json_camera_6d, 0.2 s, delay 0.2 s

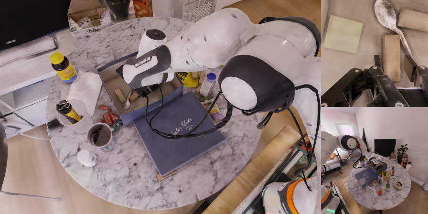R -106 -70 972, -26 51 82, -66 -71 23, 39. Camera 884, -1 -45 -89
{"arm": {"position": [-0.106, -0.070, 0.972], "rotation": [-0.699, 0.485, -0.525, -0.664, -0.712, 0.227], "gripper": 0.039}}

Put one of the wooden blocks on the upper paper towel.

{"arm": {"position": [-0.112, -0.064, 0.994], "rotation": [-0.694, 0.490, -0.528, -0.667, -0.713, 0.216], "gripper": 0.039}}
